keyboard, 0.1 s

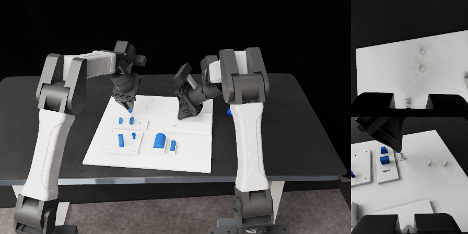R 17 744 1011, -75 62 24, 31 2 95, 0. L -159 726 1041, 16 84 52, 95 0 -30, 11. Camera 776, 0 59 81, 100 0 0

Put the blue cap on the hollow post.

L> a1 f4 x11
